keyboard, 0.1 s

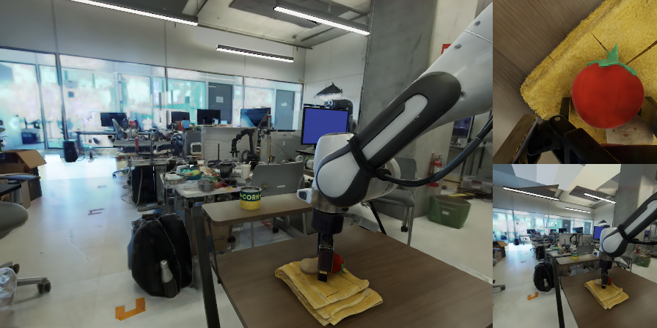R 206 372 552, 0 100 0, -29 0 -96, 72. Camera 395, 1 18 98, 100 -3 0

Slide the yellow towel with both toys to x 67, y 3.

> d2 f1 w1 x1
